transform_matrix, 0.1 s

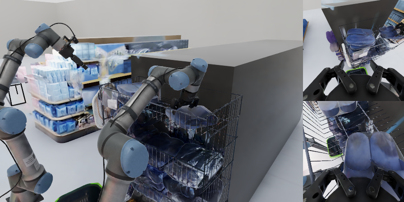R 638 -357 1221, 17 41 -90, 91 -40 -1, 87. L 427 205 1422, 65 -24 -72, -34 -94 0, 87. Camera -279 -1003 1648, 69 65 -31, 68 -73 0
right matrix: 0.368 0.915 0.166 0.638 0.819 -0.404 0.408 -0.357 0.440 -0.014 -0.898 1.221; gripper: 0.087
left matrix: 0.681 -0.341 0.648 0.427 -0.246 -0.940 -0.236 0.205 0.690 0.001 -0.724 1.422; gripper: 0.087

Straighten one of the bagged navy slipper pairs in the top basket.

right matrix: 0.367 0.915 0.170 0.636 0.825 -0.404 0.395 -0.359 0.430 -0.005 -0.903 1.221
left gripper: 0.088
